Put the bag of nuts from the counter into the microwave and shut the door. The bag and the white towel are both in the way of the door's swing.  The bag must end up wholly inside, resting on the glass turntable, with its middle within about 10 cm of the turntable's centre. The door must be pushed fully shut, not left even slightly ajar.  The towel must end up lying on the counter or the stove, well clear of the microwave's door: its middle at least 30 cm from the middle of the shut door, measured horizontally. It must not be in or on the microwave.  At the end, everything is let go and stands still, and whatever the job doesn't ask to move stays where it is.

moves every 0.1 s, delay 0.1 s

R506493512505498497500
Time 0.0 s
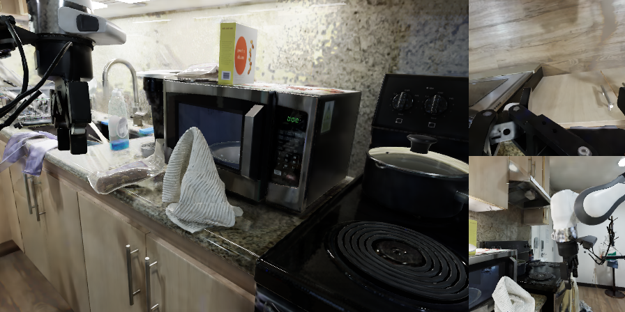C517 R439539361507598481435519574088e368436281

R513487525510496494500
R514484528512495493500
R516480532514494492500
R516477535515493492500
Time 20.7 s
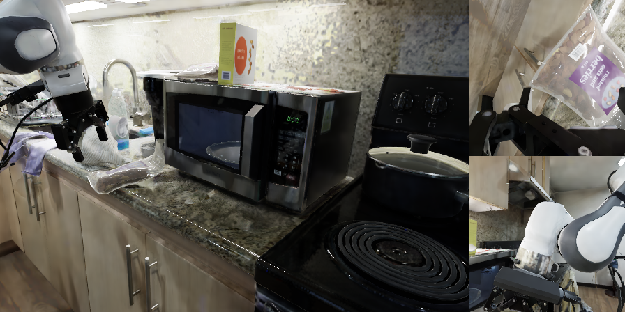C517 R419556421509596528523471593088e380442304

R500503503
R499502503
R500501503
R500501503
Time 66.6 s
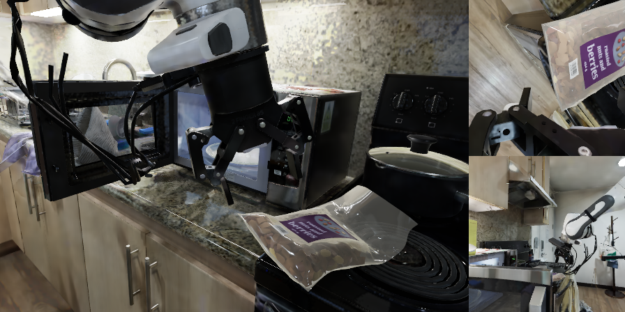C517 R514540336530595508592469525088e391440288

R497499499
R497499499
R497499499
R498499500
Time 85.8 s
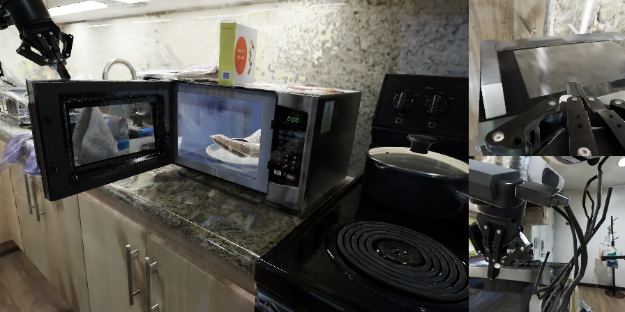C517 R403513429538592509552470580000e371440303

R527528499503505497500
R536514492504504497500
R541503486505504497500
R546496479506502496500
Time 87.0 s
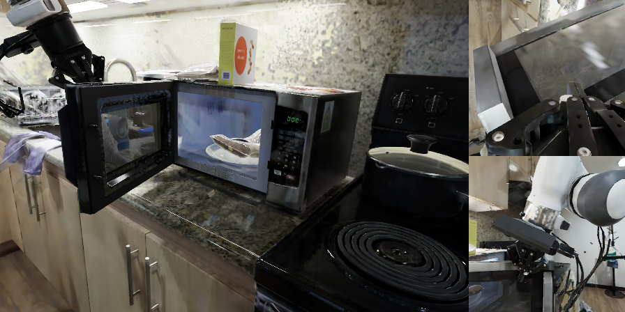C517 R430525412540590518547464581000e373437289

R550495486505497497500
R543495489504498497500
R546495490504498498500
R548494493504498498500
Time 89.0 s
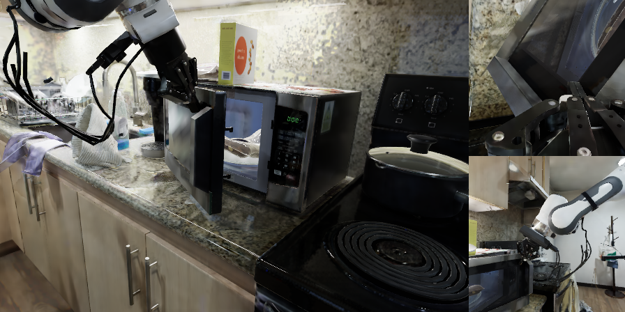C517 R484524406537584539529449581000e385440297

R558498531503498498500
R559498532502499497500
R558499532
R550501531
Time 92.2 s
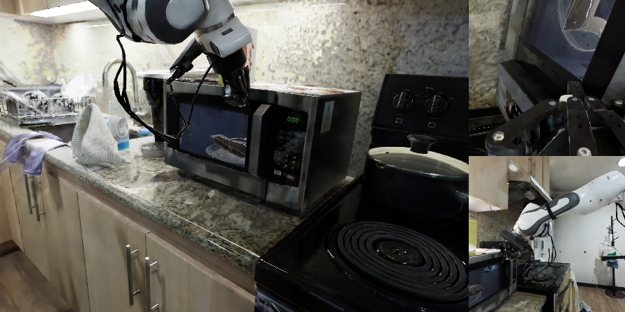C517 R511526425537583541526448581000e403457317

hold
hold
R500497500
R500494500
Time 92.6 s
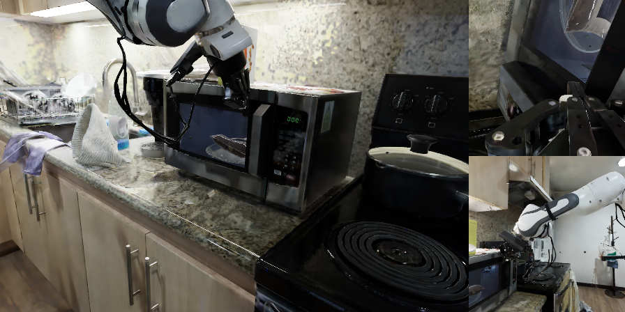C517 R511528425537584541526449582000e403457318

R500494500
R500494500
R491491488500500499540
R483487476500500499540
R480485474500500499540
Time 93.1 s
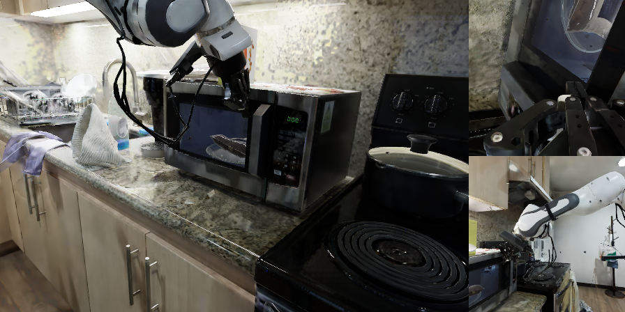C517 R511527424537584541527448581008e403456317

R474482467500500500540
R469486463499499501540
R468490461498499501540
R473495468497499501540
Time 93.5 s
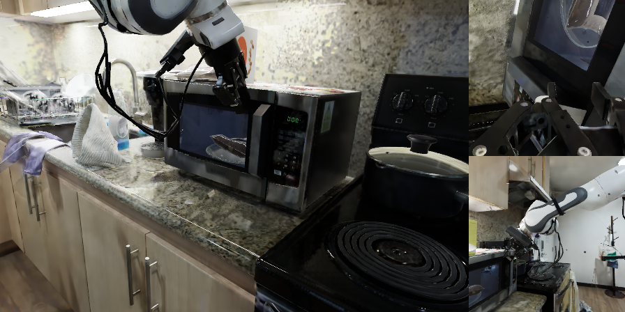C517 R507521418538582543527446580046e399451311

R475497471497499501537
R478498474497499500528
R480499476497499500518
R481499478497499500508
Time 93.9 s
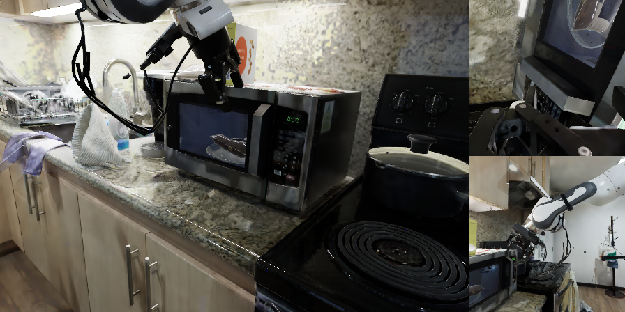C517 R503519412537582543527446580084e394446306

R483499480497499500500
R484499481497499499500
R485500482497499499500
R486500482497499500500
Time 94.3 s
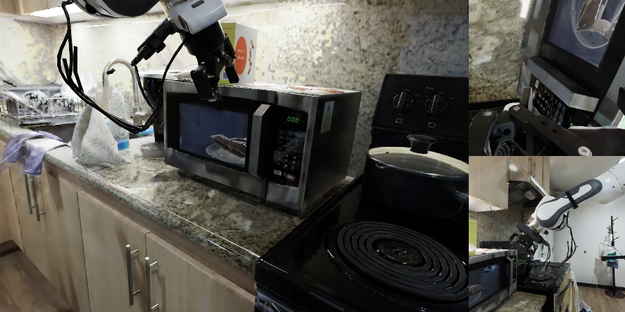C517 R500517409538582543527446580088e392444302

R486500483497499500500
R488501485497499500500
R490502487497499500500
R492503489497499500500
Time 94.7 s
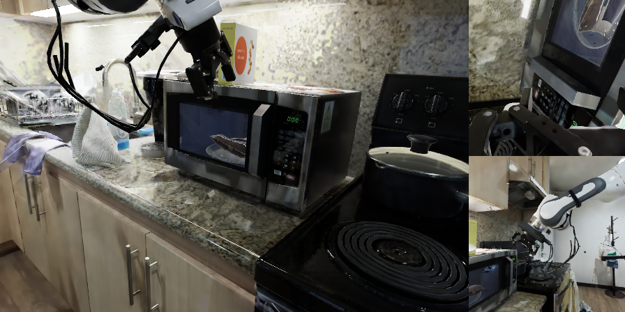C517 R498516407537582543527446580088e390443300

R493504490497499500500
R493504491497499500500
R494503491497499500500
R494502492497499500500
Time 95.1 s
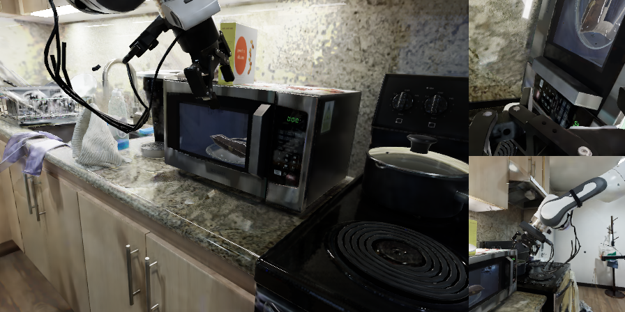C517 R498517406537582543527446580088e390442300

R496501494
R497501495
R499501497
hold
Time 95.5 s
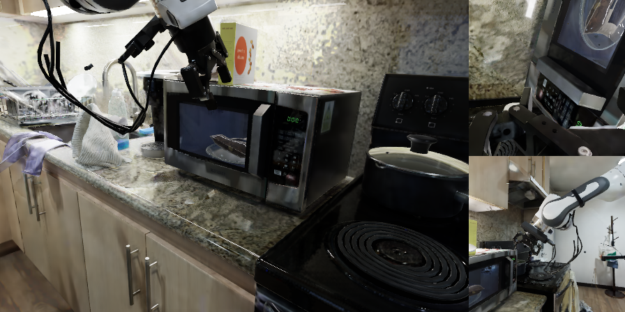C517 R496517405537583542526448581088e389442299

hold
hold
hold
R501499502
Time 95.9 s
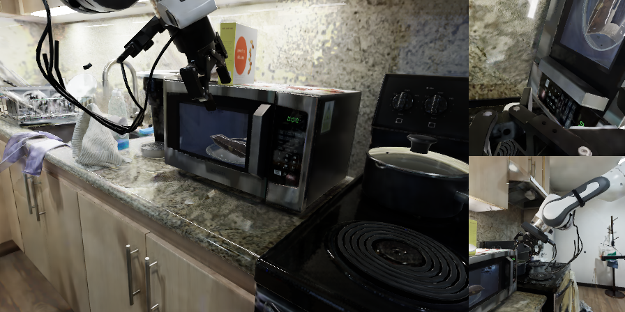C517 R496517404537583541526448582088e389442298

R501499502
R501499502
R501499501
R502499501
R502499501
R501499501
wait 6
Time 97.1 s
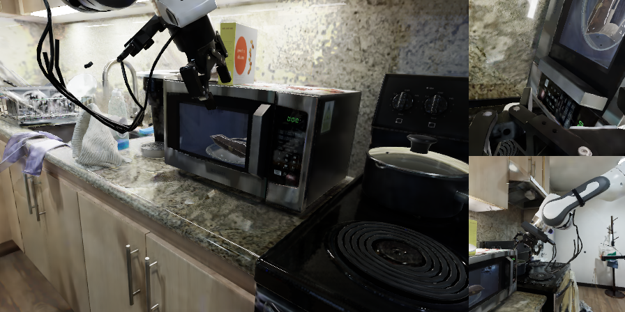C517 R496517404537583541526448582088e389442298

hold
hold
hold
hold
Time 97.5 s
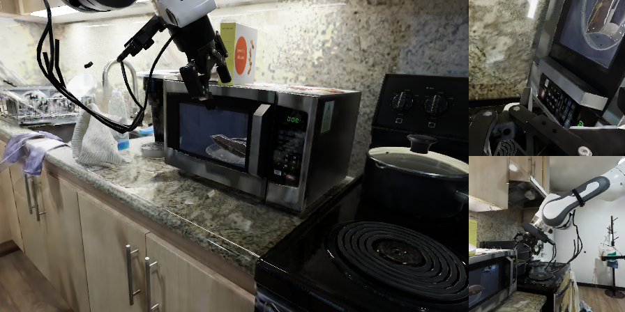C517 R496517404537583541526448581088e389442298

hold
hold
hold
hold
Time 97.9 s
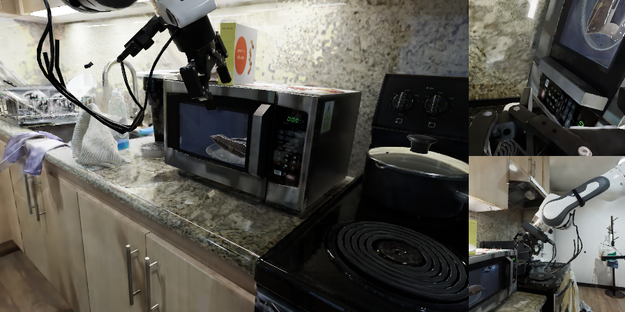C517 R496517404537583541526448581088e389442299

done
